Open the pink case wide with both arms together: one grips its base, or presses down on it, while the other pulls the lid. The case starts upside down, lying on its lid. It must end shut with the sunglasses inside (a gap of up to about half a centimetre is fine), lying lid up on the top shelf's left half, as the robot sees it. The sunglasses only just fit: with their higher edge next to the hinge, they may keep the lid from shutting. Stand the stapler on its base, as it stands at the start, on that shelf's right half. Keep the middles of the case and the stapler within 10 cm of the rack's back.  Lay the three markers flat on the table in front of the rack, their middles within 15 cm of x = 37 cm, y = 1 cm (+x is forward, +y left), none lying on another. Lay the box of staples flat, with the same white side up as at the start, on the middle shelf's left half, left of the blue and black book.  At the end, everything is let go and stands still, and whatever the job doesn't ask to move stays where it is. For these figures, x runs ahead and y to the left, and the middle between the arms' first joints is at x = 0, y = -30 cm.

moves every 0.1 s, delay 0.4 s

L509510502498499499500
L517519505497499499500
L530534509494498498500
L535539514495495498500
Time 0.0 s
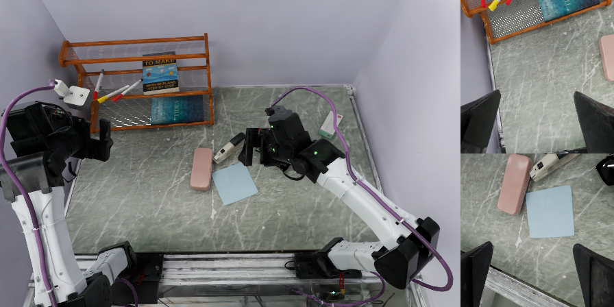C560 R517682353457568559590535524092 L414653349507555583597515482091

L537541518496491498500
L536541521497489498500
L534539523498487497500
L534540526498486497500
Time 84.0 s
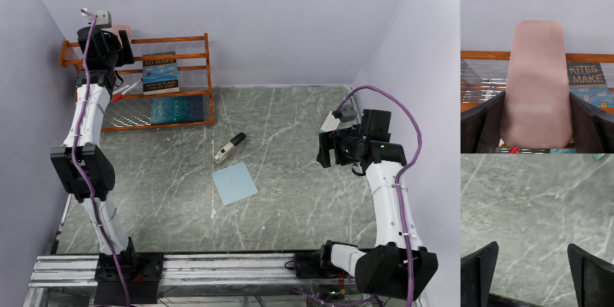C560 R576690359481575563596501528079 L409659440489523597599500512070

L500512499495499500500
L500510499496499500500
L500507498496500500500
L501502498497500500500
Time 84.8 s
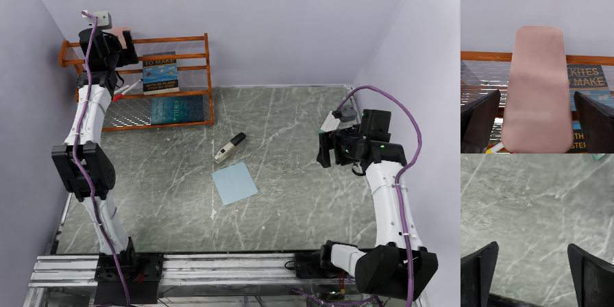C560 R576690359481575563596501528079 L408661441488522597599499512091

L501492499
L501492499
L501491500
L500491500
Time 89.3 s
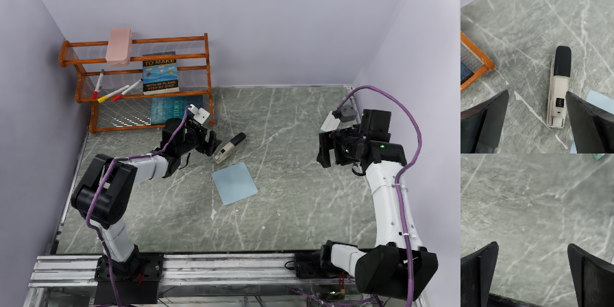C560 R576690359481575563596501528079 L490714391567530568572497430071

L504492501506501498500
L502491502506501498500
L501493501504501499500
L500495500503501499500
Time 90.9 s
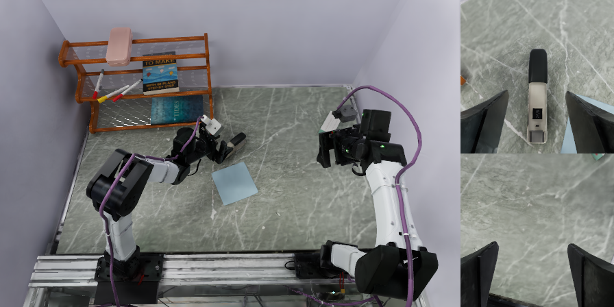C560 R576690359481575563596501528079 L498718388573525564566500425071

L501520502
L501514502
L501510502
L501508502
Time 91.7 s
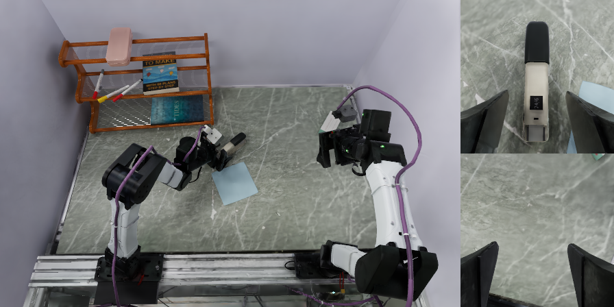C560 R576690359481575563596501528079 L498731387573526563566499425071

L500504501
L500502501
hold
L500502500500500501460
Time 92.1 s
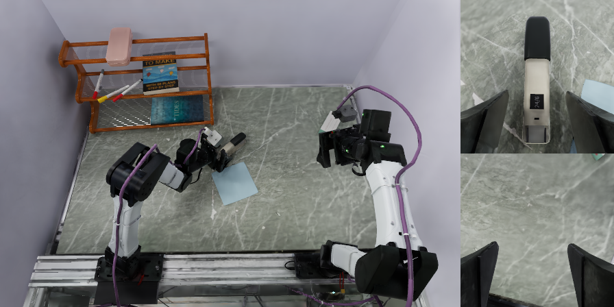C560 R576690359481575563596501528079 L498734387573526564566499425071

L500503500500500501460
L500503500500500501460
L500503500500500500467
L500502501500500500472
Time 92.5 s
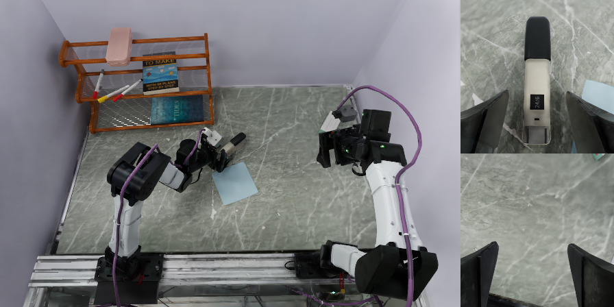C560 R576690359481575563596501528079 L498734388573525564566499425066

L500502501500500500474
L500502500499500500474
L500502500499500500474
L500499500
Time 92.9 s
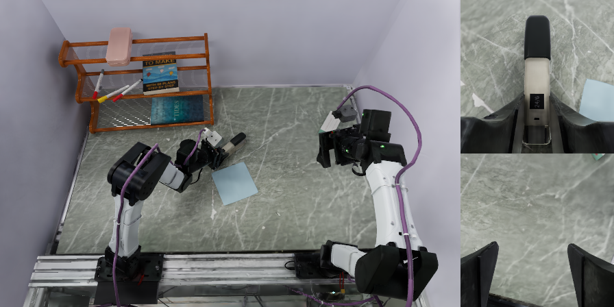C560 R576690359481575563596501528079 L498734388573525564566500425027

L500498500
L500497500
L500498500
L500498500
L500498500
L500498500
L500498499
L501498499
L501498499
L500498500
L500498500
hold
L501498500
L500498501
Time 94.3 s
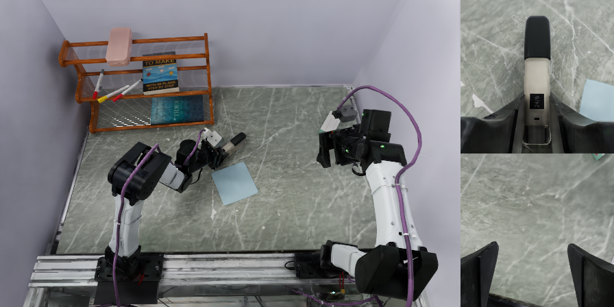C560 R576690359481575563596501528079 L498734388573524564566500425027

L500498501
L500498501
R504504510502504499500 L501481500
R507509520505509499500 L501463500
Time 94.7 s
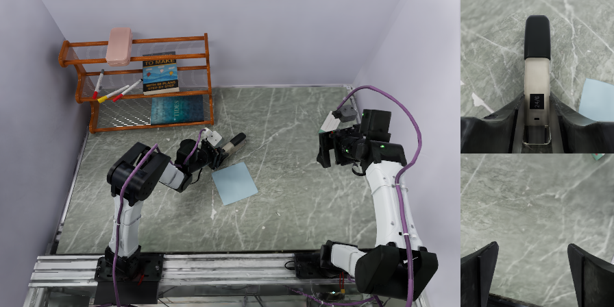C560 R576690359481575563596501528079 L498734387573526563566500425027

R513516535508515499500 L499442501
R516524544510520499500 L497423504504498498490
R518526552511523499500 L486416508506494497490
R519523556514525499500 L476417511506489497490
R521519559516526498500 L462427513505484498490
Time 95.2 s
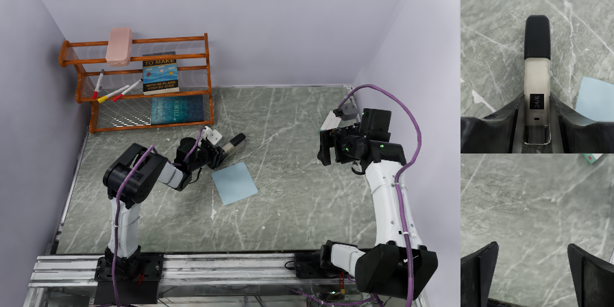C560 R578690362484573566597500524079 L497732386573530562566498424027

R522517559518527498500 L450436516503479499490
R522516559518527498500 L445439517503477499490
R523515558518528498500 L444438517504476498490
R523514557519528498505 L444435517505476498490
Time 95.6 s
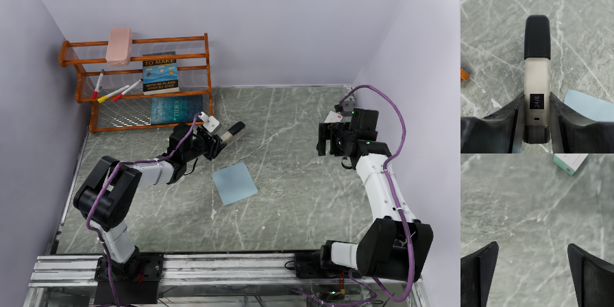C560 R582699376498569572600498505079 L495710385571528564567499426027

R524513557519528498505 L444433517505476498490
R523507556520527498500 L443432516505476498490
R522500556520526497500 L443432515505476498490
R520495554520523497500 L442434513505476499490
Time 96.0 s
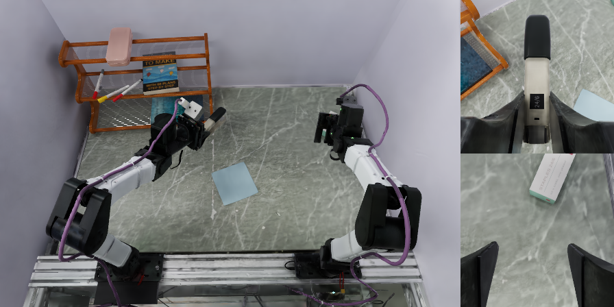C560 R588708392517561577598496481080 L480695387558530576580499440027

R518496550519520497500 L442434513505476499490
R516502540515514498500 L445438512505477499490
R513507533511510499500 L448441511505478499490
R508501522508506499500 L456448516506481499490
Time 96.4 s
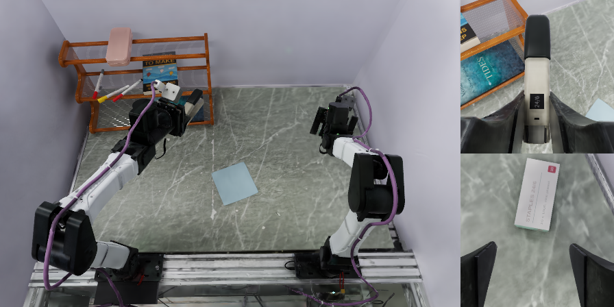C560 R594718406536553577591496459083 L464678389541530586590499457027

R506492515507505499500 L463452521506483499490
R505486509507504499500 L476462531506488499490
R505485507506503499500 L486473540505491499490
R504487506505503499500 L492486533504494499490
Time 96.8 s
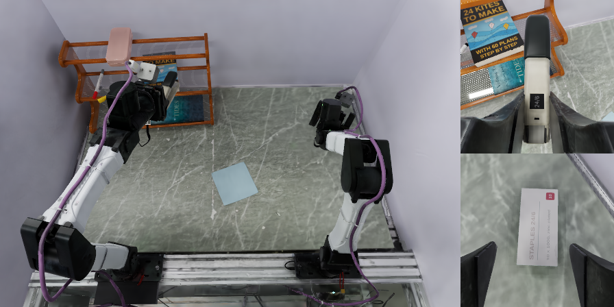C560 R598724417546546576586499449083 L450663392524530592597500475027

R504488506504503499500 L493491523504495499490
R503489505504503500500 L492487514506495499490
R502492504503502500500 L492480512509495499490
R501497501 L492478513510496499490
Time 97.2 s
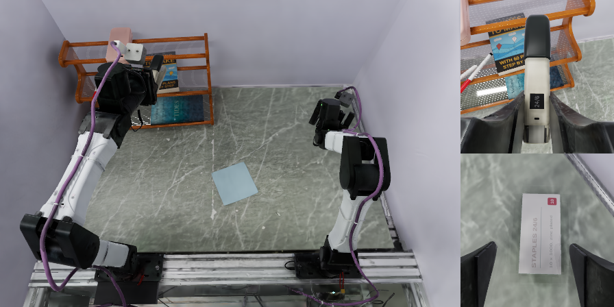C560 R598724419547544577585500448083 L445655399516531594599500484027

L492478513510496499490
L493478513510496499490
L495479512510497499490
L498482510508498499490
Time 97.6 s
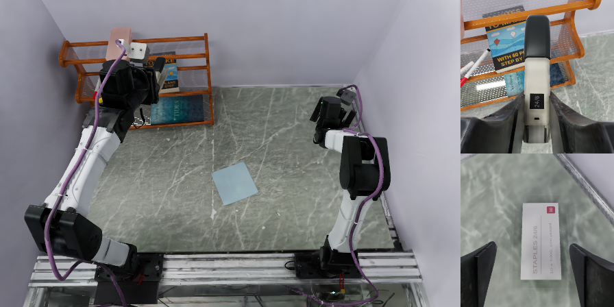C560 R599721420549541577584501446083 L445657399515534593599500484027

L500487507506499499490
L501491505504500499490
L501495502
hold
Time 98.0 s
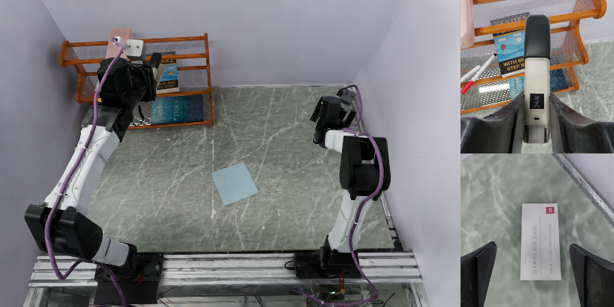C560 R599721420549541577584501446083 L443654401512530595599500487027

hold
L500502499
L500502499
L500502499
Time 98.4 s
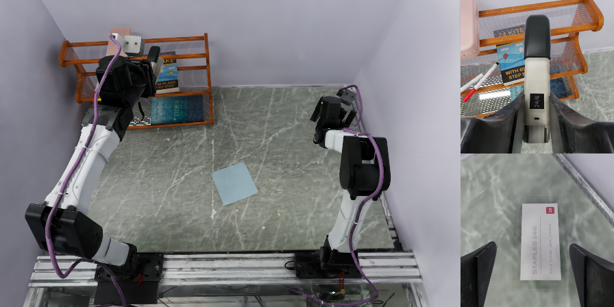C560 R599721420549541577584501446083 L443651403512525596599500488027

L500502499
L501502499
L501502499
L501502499
L501502499
L502502514
L504503529
L506504542
L506507546
L505505537
L504501536
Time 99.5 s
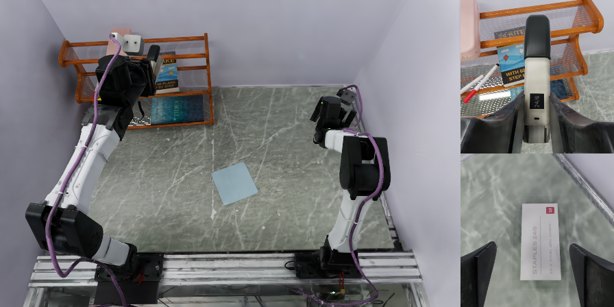C560 R599721420549541577584501446083 L443651404512525596599500488027

L504498537
L504498534500501501490
L504503536
L505509533497501502490
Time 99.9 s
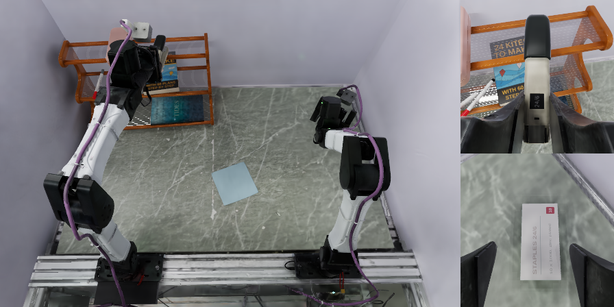C560 R599721420549541577584501446083 L445653419511526596599500488027

L504509527497501502490
L504510522496501502490
L503511517496501502490
L502507511497501502490
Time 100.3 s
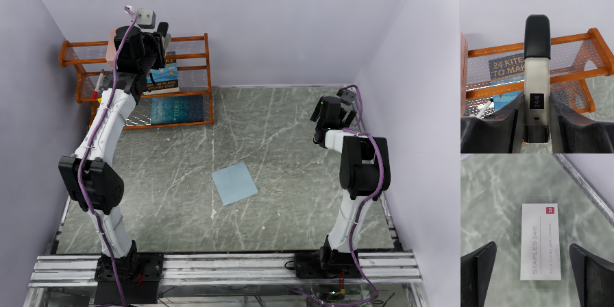C560 R599721420549541577584501446083 L446651433511523597599500489027

L502512508497501502490
L501516506496501502490
L501514506497501502490
L501514505498501501490
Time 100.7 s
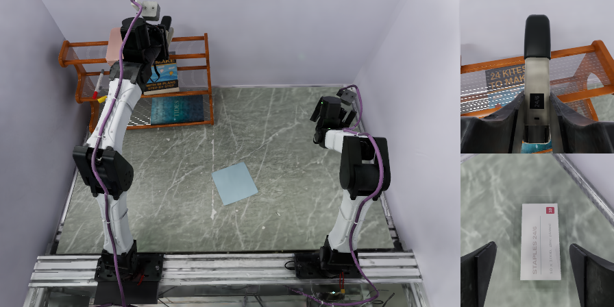C560 R599721420549541577584501446083 L447652440511523597599500489027

L501514502
L501513501
L501515502
L501512501
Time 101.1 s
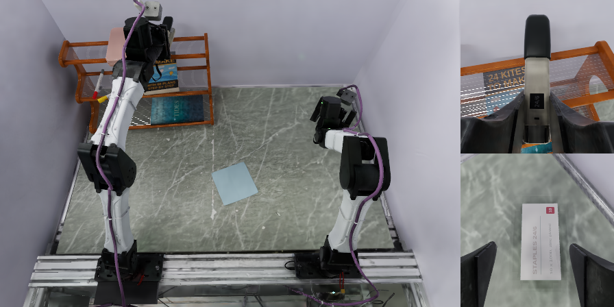C560 R599721420549541577584501446083 L447655443511525596599500489027

L500505501
hold
hold
hold
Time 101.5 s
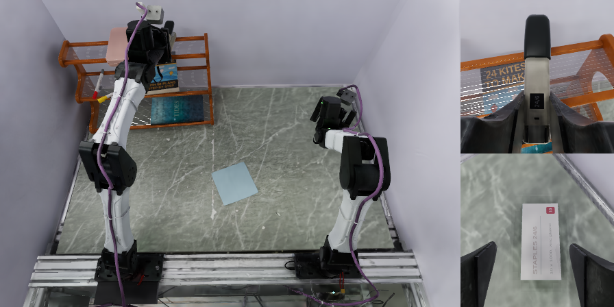C560 R599721420549541577584501446083 L448659443511527596599500489027

L500501499500501501540
L500501499500501501540
L501499498500501501540
L500503497498501501511
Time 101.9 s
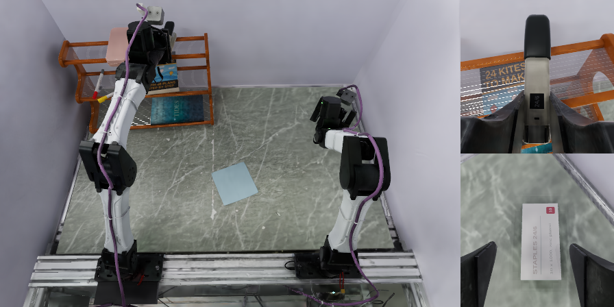C560 R599721420549541577584501446083 L448659443511526596599500489027

L500506496497501502507
L500506496497501502500
L500506496497501501500
L500503496
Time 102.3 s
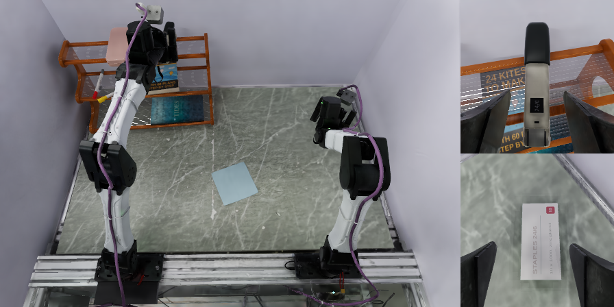C560 R599721420549541577584501446083 L448658444511523597599500489068

L499501496
L499499497
L499497498
L500497499
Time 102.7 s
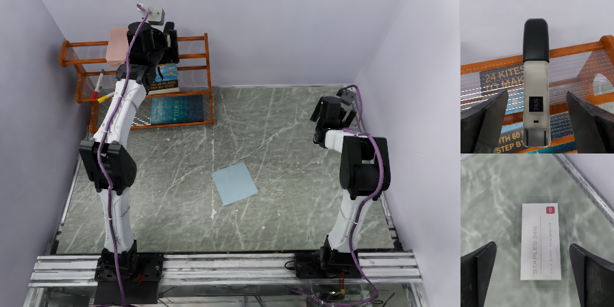C560 R599721420549541577584501446083 L448659444512525596599501487072

L501496500
L500494501
L501493501
L501492502
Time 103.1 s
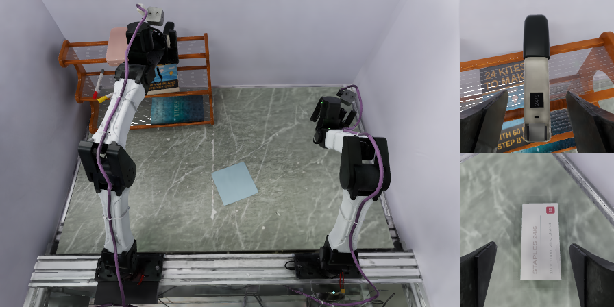C560 R599721420549541577584501446083 L447660443512527596599501487072

L500492502
L501492502
L501494502
L501499502
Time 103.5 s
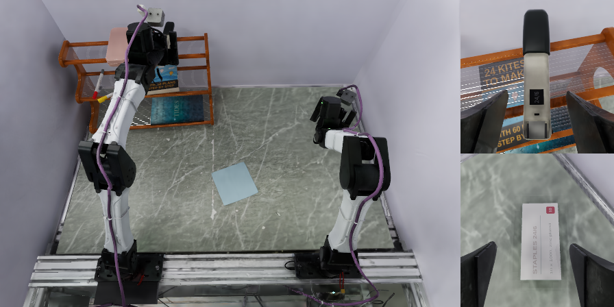C560 R599721420549541577584501446083 L447661443512528595599501487072

L501503502
L501506502
L501506502
L501506502
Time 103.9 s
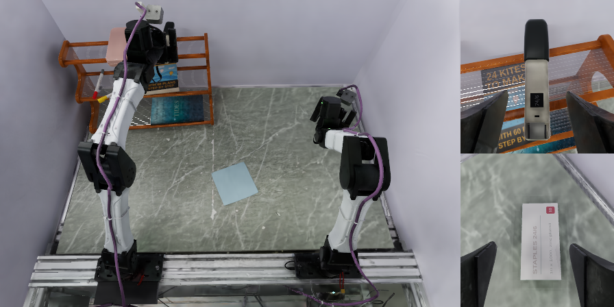C560 R599721420549541577584501446083 L447657443512525596599501487072

L501506502
L500506502
L500506502
L500506502
L499505488
L497503473
L495501459
L494481451504500500500
L492475440504499499500
L492474438505499499500
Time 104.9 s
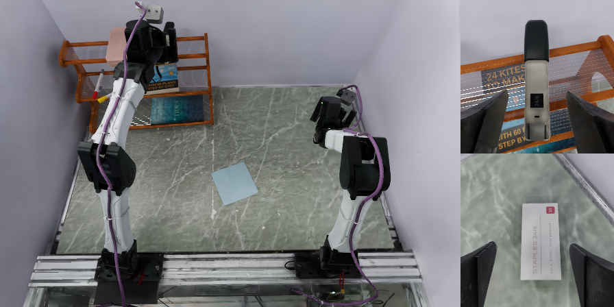C560 R599721420549541577584501446083 L447662441512529595599501487072

L479487441504504499494
L467499448504508499494
L453517463503513500485
L446531475501517501489
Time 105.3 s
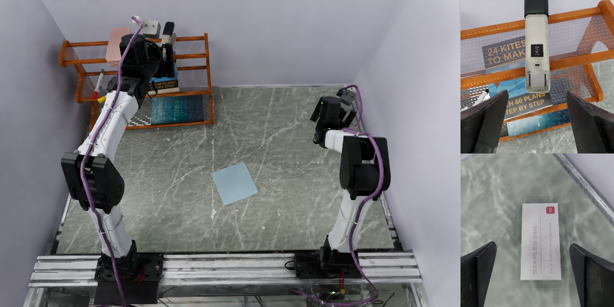C560 R599721420549541577584501446083 L445661425512531594599502487072

L451538483501522502482
L457540483501525502489
L461539482501527502483
L462542483501528503490
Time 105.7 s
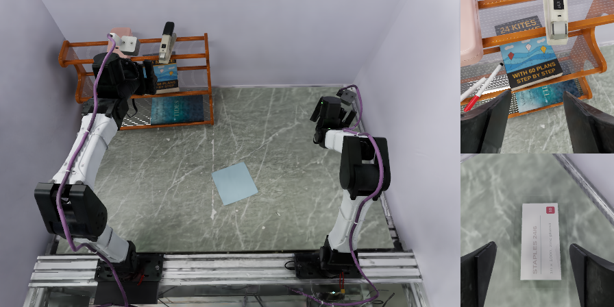C560 R599721420549541577584501446083 L429664411517531594598500483058

L464546483500528502484
L465549481499528502490
L474542486498526501487
L481531492500523500493
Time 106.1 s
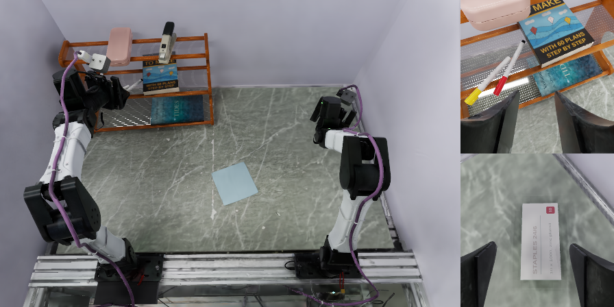C560 R599721420549541577584501446083 L412674407529533590595500469042

L494518507501518500495
L503514516501514499500
L508510523500510498500
L509509526500507498500
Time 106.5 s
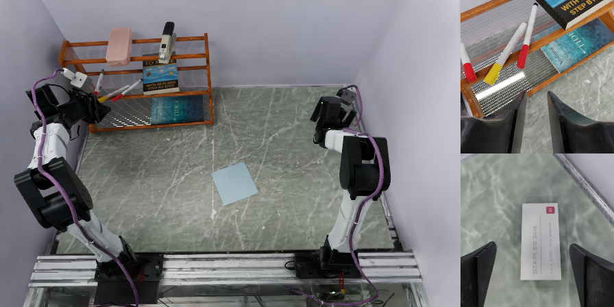C560 R599721420549541577584501446083 L396689404544536582588500452026

L512506516499506497500
L514504507499505497500
L513501499499504497500
L510500496499503497500
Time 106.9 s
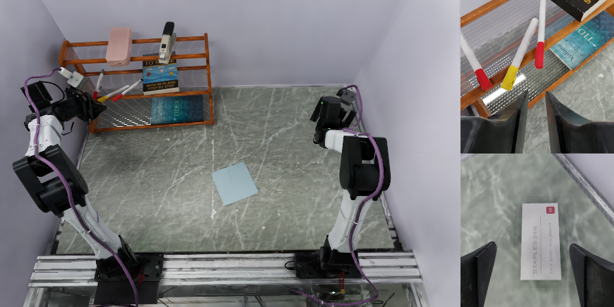C560 R599721420549541577584501446083 L391694412551536578583502445023

L510500496499503497500
L510500496499503497500
L510500496499503497500
L509500496498503497500
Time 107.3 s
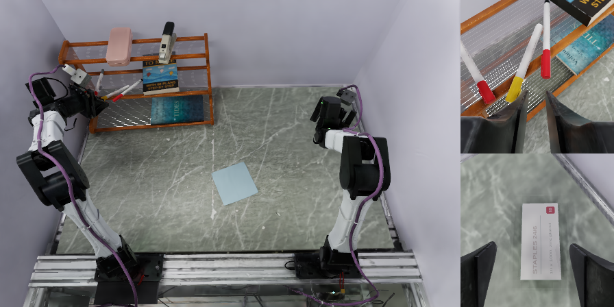C560 R599721420549541577584501446083 L392695414553535577582503443023

L507501497498502498500
L504501497
hold
hold
hold
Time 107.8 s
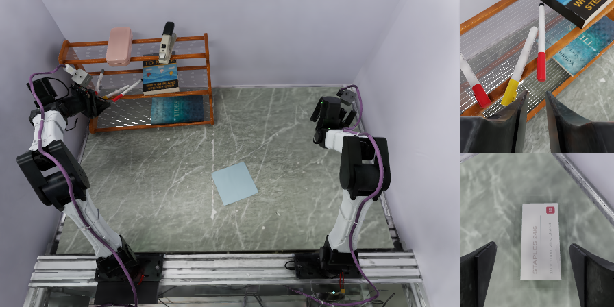C560 R599721420549541577584501446083 L394695414555535576581501441023

hold
L498498501
L498498501
L499498501
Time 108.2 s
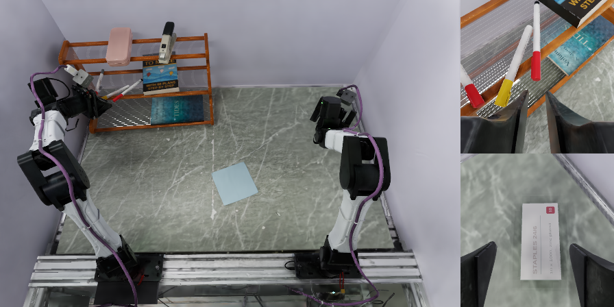C560 R599721420549541577584501446083 L394695413556535575580499441023

L499498501
L498498501
L498499501
L502499506
L506499512501498501500
L509499517
L510501519501496501500
L505502519501495501500
L499506517500495501500
L496509515500495501500
L496513514499495501500
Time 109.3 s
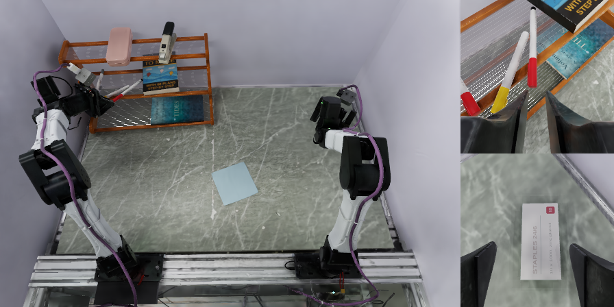C560 R599721420549541577584501446083 L398694415557535574580499439023

L498514514499495501500
L498512512499496501500
L496511510499496501500
L494510508499496500500
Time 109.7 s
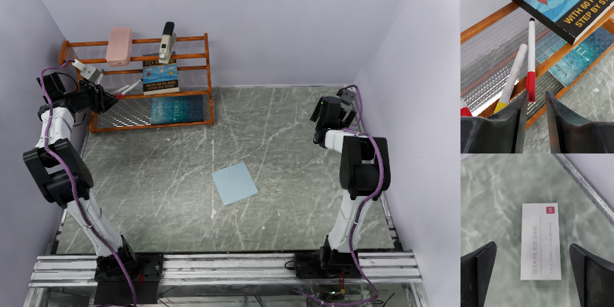C560 R599721420549541577584501446083 L400694418556534575580500440023

L494509507500496500477
L494508507500496501477
L494509507499496501487
L495510505499497500494
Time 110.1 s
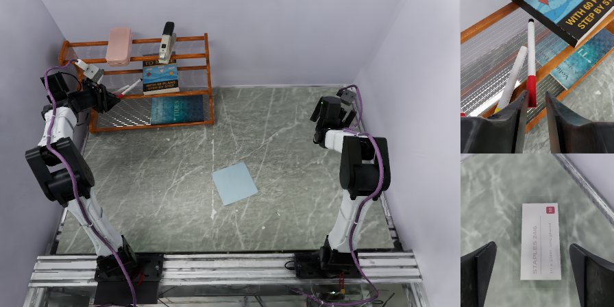C560 R599721420549541577584501446083 L401695419556534575580500440023

L497509503
L499505501
hold
L501499499
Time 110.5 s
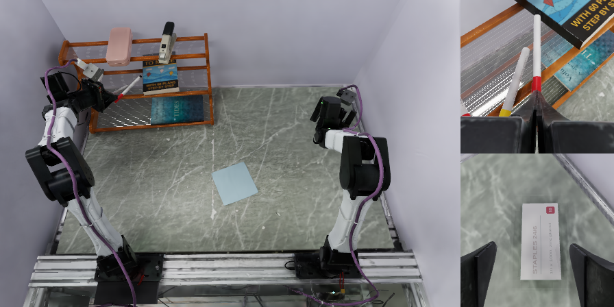C560 R599721420549541577584501446083 L400696421554534577582501442000

L501497498
L501497498
L501497498
L501497498
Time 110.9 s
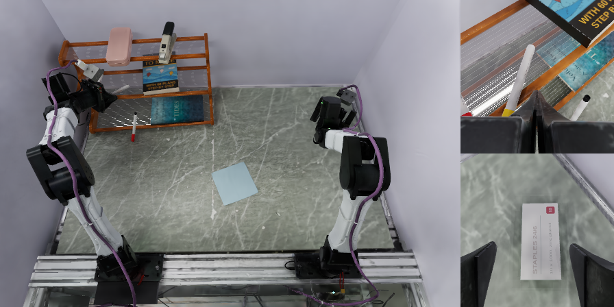C560 R599721420549541577584501446083 L399697422553534578583501444000

L502497498
L502497498
L501497498
L501498498
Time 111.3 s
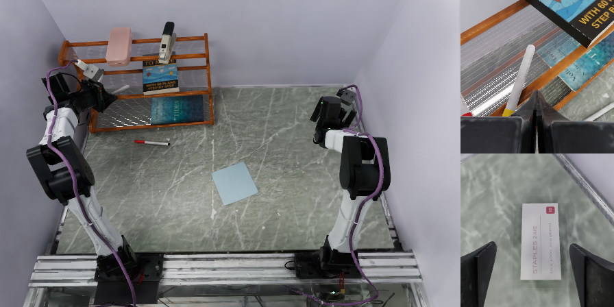C560 R599721420549541577584501446083 L399697422553534578583501444000

L501498498
L501497498
L501497499
L501496499
L501496500
L500496500
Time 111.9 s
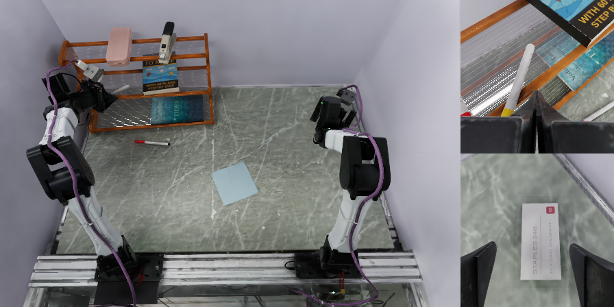C560 R599721420549541577584501446083 L399697421553535577583500444000

L501493482
L502492465
L505494443500501501500
L506493433502502503500
L509501442500508507514
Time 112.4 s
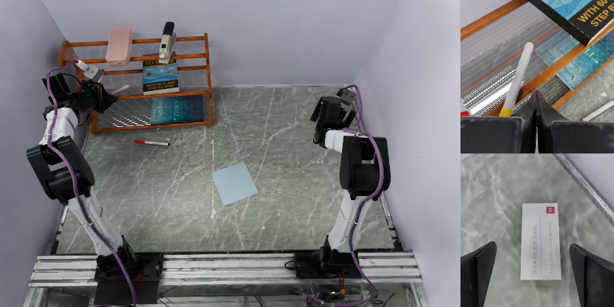C560 R599721420549541577584501446083 L399697421553535577583499444000

L516513453497514511507
L523525469493520514510
L527535474490522515500
L528533480489523516510
